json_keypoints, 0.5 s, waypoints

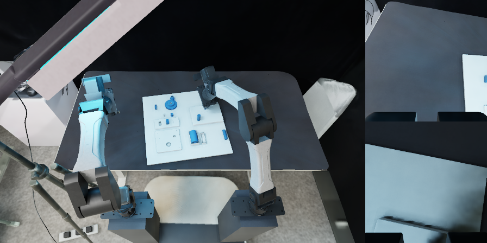R 463 -84 44, 46 16 -88, 33 -94 0, 10. L 329 317 197, 70 15 -70, 21 -98 0, 0. Camera -194 41 917, 55 -1 -84, -2 -100 0
{"right": {"points": [408.2, -102.5, 148.8, 457.9, -69.5, 43.6, 467.7, -97.6, 43.6]}, "left": {"points": [245.5, 299.4, 281.0, 331.2, 307.2, 196.8, 327.0, 326.7, 196.7]}}

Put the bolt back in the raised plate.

{"right": {"points": [420.0, -98.4, 147.5, 469.6, -70.3, 41.4, 476.2, -89.2, 41.3]}, "left": {"points": [244.7, 299.7, 280.8, 330.5, 307.5, 196.7, 326.3, 327.1, 196.6]}}
